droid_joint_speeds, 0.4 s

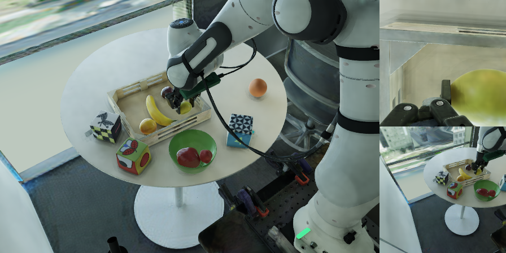R joints -5 28 11 -120 -10 145 15, 579 63 62, -2 -1 -100, 0 100 -1, 56. Camera -72 493 879, 53 -37 -76, -57 -82 0

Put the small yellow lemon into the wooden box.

[0.00, 0.05, 0.00, 0.01, -0.02, 0.04, 0.01, 0.81]
